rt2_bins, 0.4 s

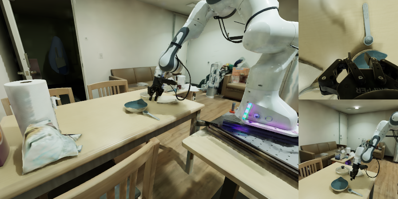R 566 130 92, 11 26 -96, 5 96 27, 44. Camera -137 706 406, 75 -58 -33, -61 -79 0

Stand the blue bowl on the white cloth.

0 151 116 127 141 133 118 128
